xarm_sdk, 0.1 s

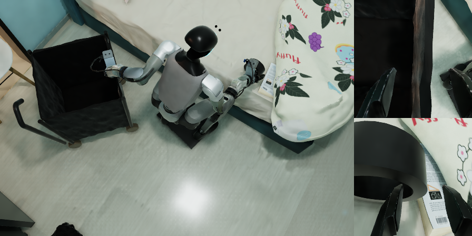R 368 -196 527, 89 -12 -44, 8 -91 41, 47. L -213 375 569, 26 49 -83, 89 -45 2, 63. Camera -557 -491 2068, 25 26 -93, 72 -70 -1
right.set_servo_cartesian([368.1, -195.6, 527.5, 136.4, -53.0, 42.2])
right.set_gripper_position(516)
left.set_servo_cartesian([-213.5, 375.4, 569.1, 178.9, -33.6, 63.6])
left.set_gripper_position(688)

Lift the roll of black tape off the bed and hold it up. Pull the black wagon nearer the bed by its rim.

right.set_servo_cartesian([373.0, -193.9, 523.2, 137.5, -53.6, 41.4])
right.set_gripper_position(509)
left.set_servo_cartesian([-211.6, 374.6, 560.1, 179.0, -33.1, 62.8])
left.set_gripper_position(675)
